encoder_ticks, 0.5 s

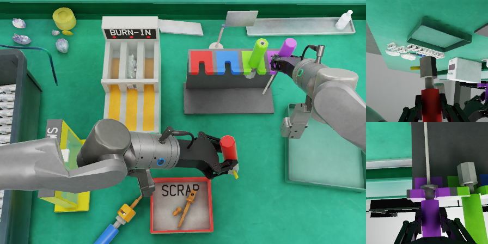R joints 37 45 -44 -104 -88 -38 56, 556 -231 229, 73 -1 -69, 2 100 0, 26. L joints -69 47 92 -117 100 -27 3, 322 -81 248, 11 -81 -57, 94 27 -22, 26. Camera 155 24 838, 38 -3 -93, -2 -100 2
2466,2563,1552,862,1046,1611,2689,26,1264,2587,3093,713,3181,1738,2078,26

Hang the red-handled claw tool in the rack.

2466,2563,1552,862,1046,1611,2689,0,1130,2399,3209,812,2893,1921,1758,0
